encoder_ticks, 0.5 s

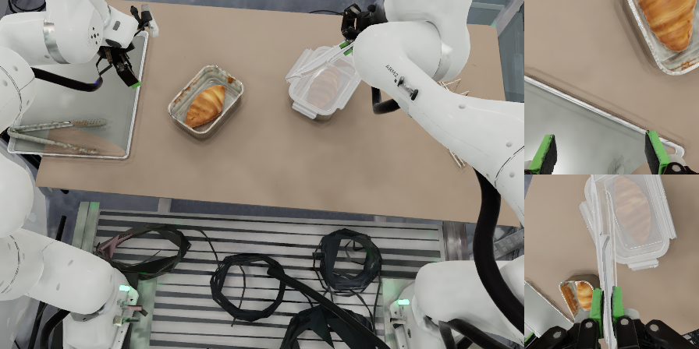R joints 3 -20 20 -129 20 133 63, 490 -154 276, 31 29 -90, -69 -58 -43, 6. L joints -18 -9 13 -133 -8 128 62, 497 348 129, 5 -15 -99, -88 -47 3, 74. Camera -149 10 1114, 37 1 -93, 5 -100 1
2077,1821,2278,577,2280,3561,2768,6,1848,1947,2193,529,1961,3509,2752,74

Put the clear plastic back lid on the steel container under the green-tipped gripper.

2111,1875,2333,594,2296,3650,2792,0,1849,1946,2210,527,1940,3511,2835,74
